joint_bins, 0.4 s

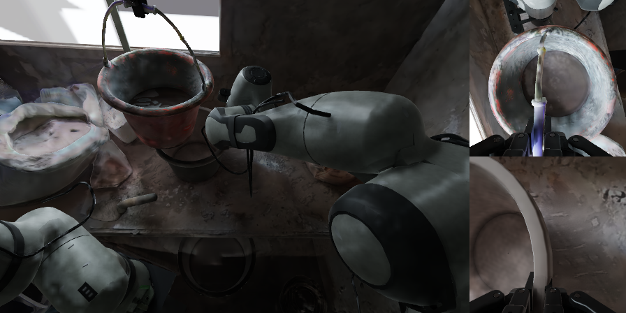R joints 37 23 5 -110 7 148 18, 510 165 169, 15 24 -96, 30 -94 -19, 13. L joints -18 -17 16 -89 5 78 89, 445 336 605, 8 0 -100, -100 0 -8, 13. Camera -8 1 847, 56 14 -82, 30 -95 5

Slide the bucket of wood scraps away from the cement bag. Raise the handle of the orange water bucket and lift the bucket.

127 128 128 129 129 127 127 122 128 128 128 128 128 128 127 0
